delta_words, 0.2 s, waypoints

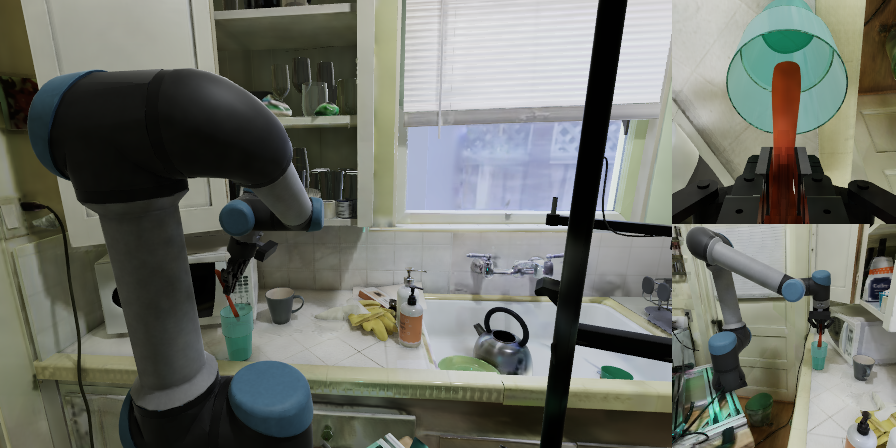R -297 365 867, -36 93 8, -19 1 -98, 12. Camera 573, 0 22 98, 100 2 0

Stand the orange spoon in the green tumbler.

R right 4 down 25 near 2 tipleft 3 close 12
